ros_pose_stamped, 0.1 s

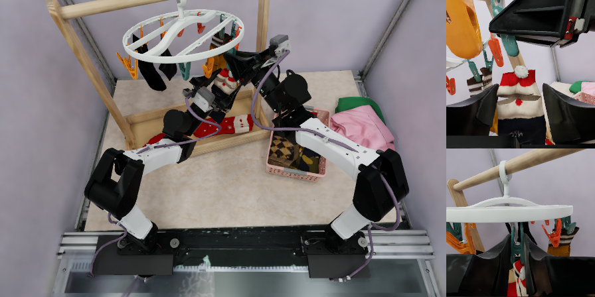R 406 16 447, 68 59 43, 71 -66 -22, 18. L 400 29 356, 57 -66 48, -61 -74 -28, 71. Camera -158 16 955, 48 4 -88, 0 -100 -4
right_pose: {position: {x: 0.4060, y: 0.0165, z: 0.4467}, orientation: {x: -0.521, y: -0.123, z: -0.749, w: 0.391}}
right_gripper: {position: 0.0184}
left_pose: {position: {x: 0.3995, y: 0.0291, z: 0.3563}, orientation: {x: 0.422, y: -0.285, z: 0.831, w: 0.224}}
left_gripper: {position: 0.0714}

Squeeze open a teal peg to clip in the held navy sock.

right_gripper: {position: 0.0000}
left_pose: {position: {x: 0.3948, y: 0.0334, z: 0.3678}, orientation: {x: 0.416, y: -0.279, z: 0.834, w: 0.230}}
left_gripper: {position: 0.0613}
